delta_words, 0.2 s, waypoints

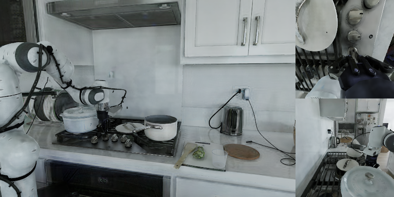R -272 415 1095, 3 100 8, -26 8 -96, 15. Camera 468, 0 17 99, 100 1 0

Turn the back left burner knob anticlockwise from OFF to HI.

R right 2 up 3 near 1 tipnear 1 tipleft 1 open 29
